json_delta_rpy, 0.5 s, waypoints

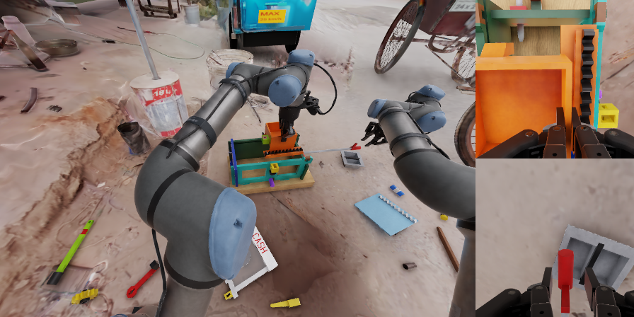R 787 -626 126, 13 22 -97, -97 -17 -17, 34. L 637 -147 271, -1 -2 -100, -98 -18 1, 7. Camera 94 4 750, 66 6 -75, 6 -100 -3

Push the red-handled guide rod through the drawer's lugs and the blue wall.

{"right": {"position": {"x": 0.3, "y": 0.1, "z": 1.4}, "rotation": {"roll": -0.1, "pitch": -0.1, "yaw": 0.0}, "grip": 0.39}, "left": {"position": {"x": 0.6, "y": 0.7, "z": -18.1}, "grip": 0.00}}
